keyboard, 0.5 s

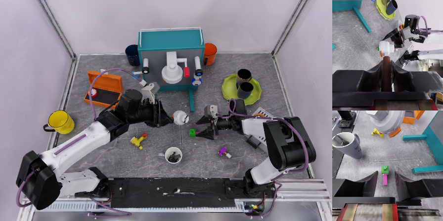R 120 894 409, -95 31 6, 6 -2 100, 53. L -11 756 387, 78 48 40, 62 -61 -48, 22. Camera 952, -2 87 49, 100 2 0

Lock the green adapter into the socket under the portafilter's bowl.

R> d2 f5 w1 k1 L> x22
